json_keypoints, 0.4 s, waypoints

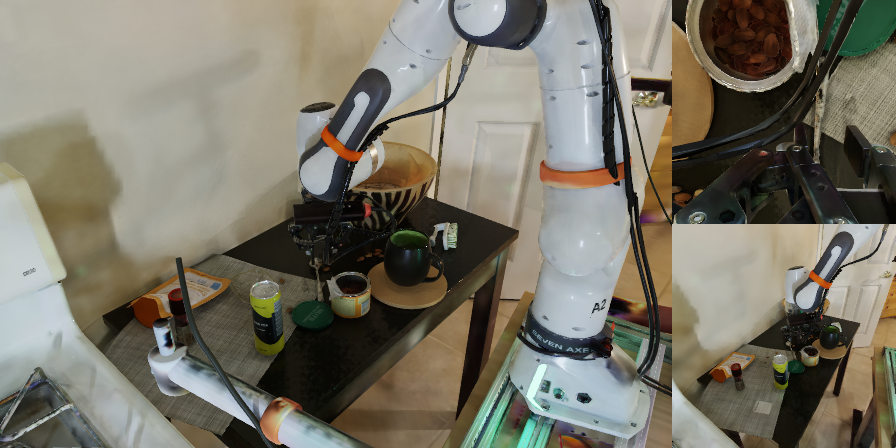R 511 -29 83, 0 0 -100, 76 65 0, 34. Camera -83 789 778, 48 -71 -52, -83 -56 -1
{"arm": {"points": [510.8, -28.9, 203.0, 490.6, -46.2, 83.0, 531.5, -11.5, 83.1]}}

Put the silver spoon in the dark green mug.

{"arm": {"points": [514.1, -24.6, 135.5, 494.4, -42.0, 15.4, 535.3, -7.1, 15.6]}}
